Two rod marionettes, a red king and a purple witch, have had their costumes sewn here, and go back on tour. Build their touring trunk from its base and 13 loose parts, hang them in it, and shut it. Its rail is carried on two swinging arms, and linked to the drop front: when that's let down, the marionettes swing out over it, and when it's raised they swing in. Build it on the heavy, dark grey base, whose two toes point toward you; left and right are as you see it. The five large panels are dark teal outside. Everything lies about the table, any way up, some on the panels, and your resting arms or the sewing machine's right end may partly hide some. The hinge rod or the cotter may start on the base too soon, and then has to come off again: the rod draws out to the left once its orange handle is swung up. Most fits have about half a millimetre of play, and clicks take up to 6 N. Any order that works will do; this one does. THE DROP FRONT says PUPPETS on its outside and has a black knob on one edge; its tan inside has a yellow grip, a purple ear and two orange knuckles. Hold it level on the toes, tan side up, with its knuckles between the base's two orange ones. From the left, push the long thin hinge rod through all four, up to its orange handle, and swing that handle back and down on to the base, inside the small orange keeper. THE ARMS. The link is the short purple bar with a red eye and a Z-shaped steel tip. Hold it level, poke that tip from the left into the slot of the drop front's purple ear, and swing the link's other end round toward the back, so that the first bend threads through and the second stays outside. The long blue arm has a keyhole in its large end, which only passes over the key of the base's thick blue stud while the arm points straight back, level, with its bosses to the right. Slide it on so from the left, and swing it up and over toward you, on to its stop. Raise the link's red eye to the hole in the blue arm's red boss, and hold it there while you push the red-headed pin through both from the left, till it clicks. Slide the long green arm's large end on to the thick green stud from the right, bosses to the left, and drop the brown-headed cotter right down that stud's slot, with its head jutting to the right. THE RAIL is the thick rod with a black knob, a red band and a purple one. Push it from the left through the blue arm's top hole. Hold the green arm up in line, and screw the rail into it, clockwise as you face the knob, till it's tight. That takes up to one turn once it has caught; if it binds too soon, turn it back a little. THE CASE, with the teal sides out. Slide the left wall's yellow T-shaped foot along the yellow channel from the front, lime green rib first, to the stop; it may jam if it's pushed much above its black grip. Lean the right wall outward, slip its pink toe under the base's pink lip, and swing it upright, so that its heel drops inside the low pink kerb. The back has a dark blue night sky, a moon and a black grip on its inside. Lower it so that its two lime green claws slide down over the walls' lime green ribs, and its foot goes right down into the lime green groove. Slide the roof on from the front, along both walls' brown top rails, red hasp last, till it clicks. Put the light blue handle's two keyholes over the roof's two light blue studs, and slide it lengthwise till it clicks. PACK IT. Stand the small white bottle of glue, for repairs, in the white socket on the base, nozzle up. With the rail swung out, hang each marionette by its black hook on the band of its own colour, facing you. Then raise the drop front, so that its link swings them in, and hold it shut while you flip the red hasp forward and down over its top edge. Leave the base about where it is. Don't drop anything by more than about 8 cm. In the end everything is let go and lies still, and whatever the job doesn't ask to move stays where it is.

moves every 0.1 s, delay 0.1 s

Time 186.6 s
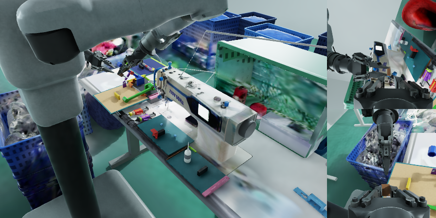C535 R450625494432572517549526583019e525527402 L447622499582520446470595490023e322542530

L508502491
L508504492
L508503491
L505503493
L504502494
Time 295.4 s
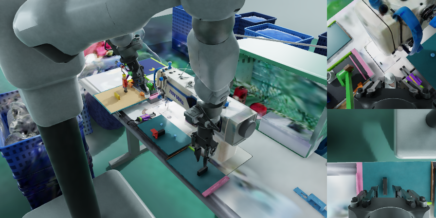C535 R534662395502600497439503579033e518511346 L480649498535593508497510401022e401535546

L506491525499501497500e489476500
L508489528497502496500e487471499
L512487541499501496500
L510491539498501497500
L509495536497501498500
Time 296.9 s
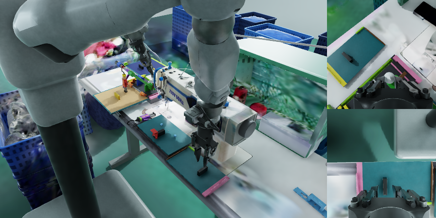C535 R534662395502600497439503579033e518511346 L487647539540592494488498401022e394518545

L495509516500501504500e514496496
L496508515501501504500e517493494
L497505514501501503500
L499501510
L499502508501500502500
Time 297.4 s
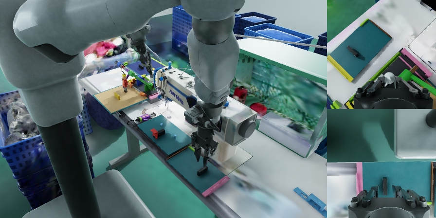C535 R534662395502600497439503579033e518511346 L485651546534594493487497401022e400517543

L499504506e513494494
L498504506501500502500e514493493
L497502508501500503500
L500500507501501502500
L500501506501501502500
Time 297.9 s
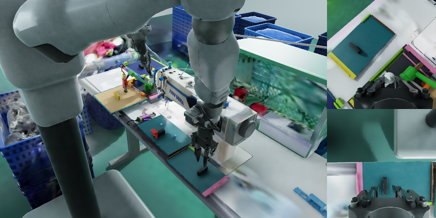C535 R534662395502600497439503579033e518511346 L484653548530595494486498401022e405516541

L498502505502500503500
L498503505502500505500e518493491
L499501503501500503500e515493492
L501499504
L500498504
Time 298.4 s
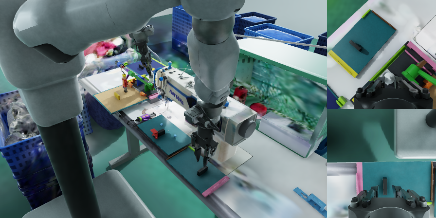C535 R534662395502600497439503579033e518511346 L483654549525597495485499401022e410515539

L501498502
L501498501
L501498501
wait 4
L499503500500500500508
L499506499
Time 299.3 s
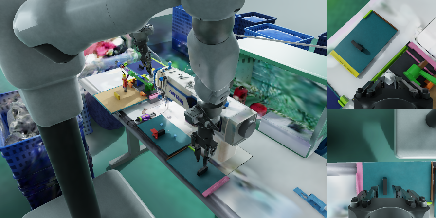C535 R534662395502600497439503579033e518511346 L484654550525597496485499401022e410514539

L499509499
L498512499e510503496
L499511500e511502496
L499510500
L499510500
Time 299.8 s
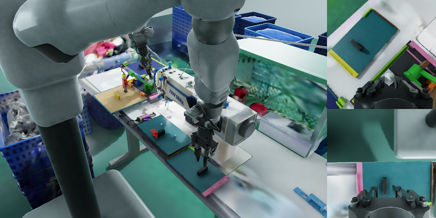C535 R534662395502600497439503579033e518511346 L483657550526597495486499401023e412515538

L499506500
L500505500
L500506499
L500507499
L500507499e508501496
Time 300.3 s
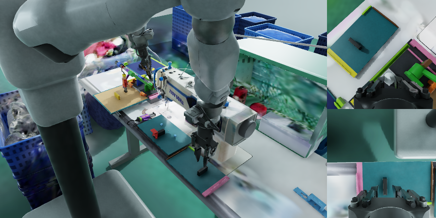C535 R534662395502600497439503579033e518511346 L483660550526597495486499401023e414517538

L500505500e507500496
L499503500
hold
hold
hold
L500501500501501500514
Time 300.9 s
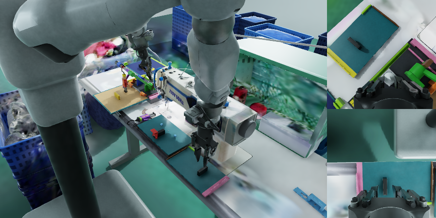C535 R534662395502600497439503579033e518511346 L483661550526597495486499401023e415517537

L500501500501501500514
L500501499500500501510
hold
hold
hold
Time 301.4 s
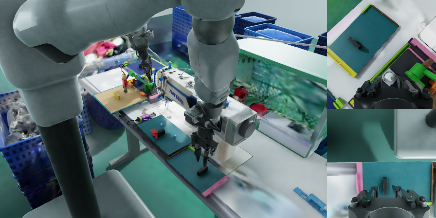C535 R534662395502600497439503579033e518511346 L483661550525597496485500401035e416517537

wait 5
L496485500
L492471501
L491461503
L489462503
L486465491504506502500
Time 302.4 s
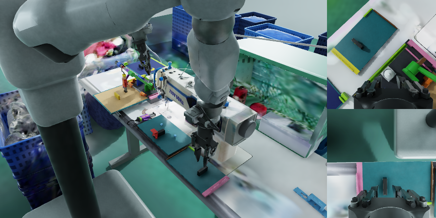C535 R534662395502600497439503579033e518511346 L481650550525597496485499401035e412509536

L484467481508513505500
L491475469508515505500e512463473
L498481466506514504500e517470472
L498488472505511503500
L501491472504511502500
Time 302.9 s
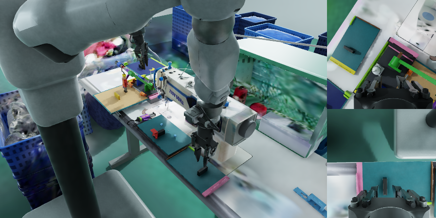C535 R534662395502600497439503579033e518511346 L477638539518598502466508406035e413494527

L503492467504513502500
L504494471503511501500
L502497472504512501500
L501500468504515501500
L501500472503512501500
